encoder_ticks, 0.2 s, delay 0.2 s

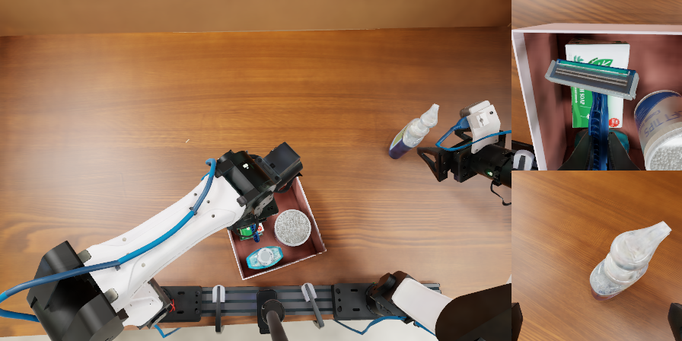R joints -39 80 62 -47 -40 -56, 312 -361 191, 66 30 -69, 44 -90 3, 95. L joints -50 92 70 -69 0 -67, 179 40 122, -1 0 -100, 30 -95 -1, 9. Camera 64 29 787, 30 -1 -95, -1 -100 0
1605,2954,2754,1513,1590,1405,95,1484,3095,2848,1260,2045,1284,9

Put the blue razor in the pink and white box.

1601,2972,2741,1566,1623,1474,96,1482,3096,2852,1261,2045,1284,0
